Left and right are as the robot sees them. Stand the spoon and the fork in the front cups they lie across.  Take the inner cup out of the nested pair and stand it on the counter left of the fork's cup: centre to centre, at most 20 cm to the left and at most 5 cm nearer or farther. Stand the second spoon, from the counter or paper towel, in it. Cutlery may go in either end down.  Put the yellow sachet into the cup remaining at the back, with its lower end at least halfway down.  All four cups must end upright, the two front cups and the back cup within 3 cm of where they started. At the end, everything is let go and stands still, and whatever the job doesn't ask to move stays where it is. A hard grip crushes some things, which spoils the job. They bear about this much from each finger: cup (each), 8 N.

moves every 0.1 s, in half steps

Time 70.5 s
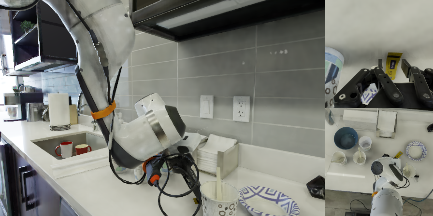C506 R530585384547588505486502599044e442453321

R500512510
R502506506
hold
hold
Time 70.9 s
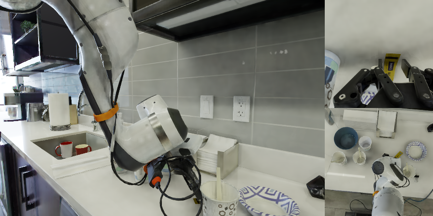C506 R531586385546588507486500599044e443453321

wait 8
R497502500
R497502500
R497502500500498500460
R497502500500498500460
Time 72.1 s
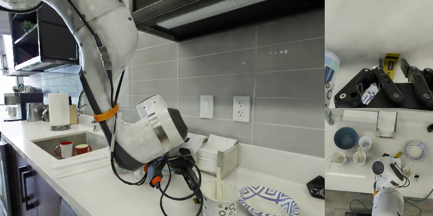C506 R531586385546588507485500599036e443453321

R496504498500498500460
R495500496500500500469
R495500496500500500472
R495500496500500500472
